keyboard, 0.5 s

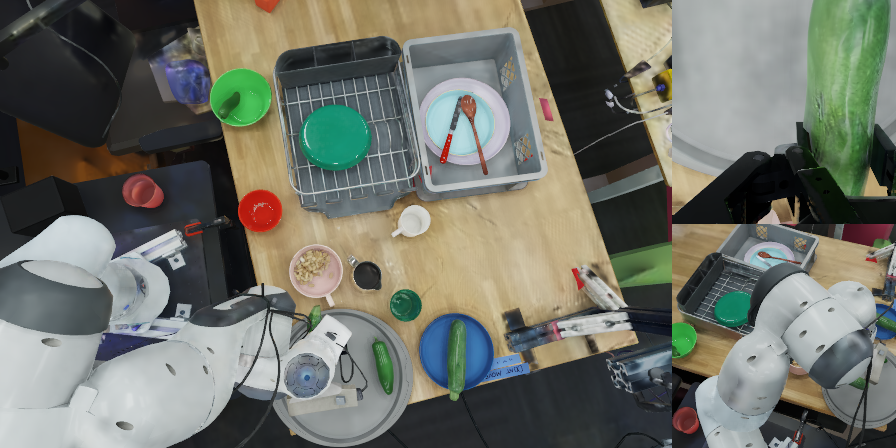R -41 1034 -126, 0 100 0, -99 0 -14, 39. Camera 1114, 0 99 16, 100 0 0

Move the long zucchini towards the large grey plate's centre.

> x39
